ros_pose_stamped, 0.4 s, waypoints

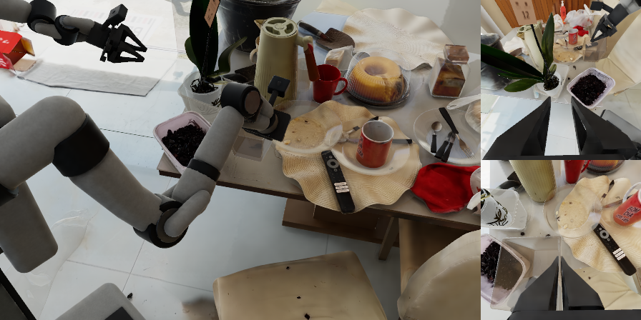R 573 -174 161, 52 28 -81, 39 -92 -6, 3. L 463 191 255, 63 -60 -49, -74 -66 -14, 34. Camera -87 -751 990, 47 49 -73, 72 -69 0
right_pose: {position: {x: 0.5729, y: -0.1738, z: 0.1611}, orientation: {x: -0.933, y: -0.181, z: -0.297, w: 0.092}}
right_gripper: {position: 0.0033}
left_pose: {position: {x: 0.4631, y: 0.1908, z: 0.2546}, orientation: {x: 0.773, y: -0.383, z: 0.484, w: 0.150}}
left_gripper: {position: 0.0342}

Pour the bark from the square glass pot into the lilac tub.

right_pose: {position: {x: 0.5658, y: -0.1739, z: 0.0961}, orientation: {x: -0.934, y: -0.128, z: -0.304, w: 0.136}}
right_gripper: {position: 0.0000}
left_pose: {position: {x: 0.5269, y: 0.1849, z: 0.2746}, orientation: {x: 0.744, y: -0.253, z: 0.590, w: 0.185}}
